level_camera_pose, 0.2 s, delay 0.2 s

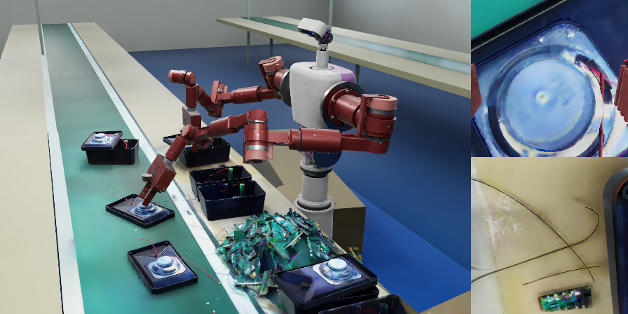R -189 734 2153, -1 100 0, -31 0 95, 92. L -334 801 1748, -54 82 -18, -31 0 95, 64. Camera 874, 0 34 94, 100 0 0
R453683788499600500469500595092 L416700687446582482469500595064

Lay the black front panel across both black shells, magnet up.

L417704687446582483469500595058
